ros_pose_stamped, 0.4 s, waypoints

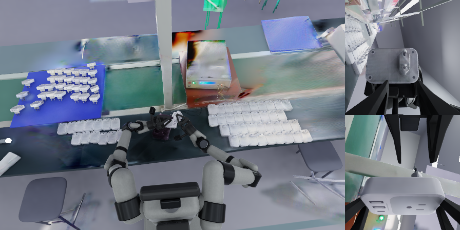R 513 -78 196, 83 55 5, -21 23 95, 82. L 508 -16 198, 11 -96 26, -20 24 95, 37. Camera -138 -11 1255, 54 -2 -84, -7 -100 -2
right_pose: {position: {x: 0.5131, y: -0.0776, z: 0.1959}, orientation: {x: 0.228, y: 0.652, z: 0.578, w: 0.436}}
right_gripper: {position: 0.0817}
left_pose: {position: {x: 0.5077, y: -0.0157, z: 0.1980}, orientation: {x: 0.607, y: -0.019, z: 0.115, w: 0.786}}
left_gripper: {position: 0.0369}

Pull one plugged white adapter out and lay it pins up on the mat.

right_pose: {position: {x: 0.5130, y: -0.0776, z: 0.1957}, orientation: {x: 0.228, y: 0.652, z: 0.578, w: 0.436}}
right_gripper: {position: 0.0406}
left_pose: {position: {x: 0.5277, y: -0.0454, z: 0.2122}, orientation: {x: 0.607, y: -0.011, z: 0.122, w: 0.785}}
left_gripper: {position: 0.0380}
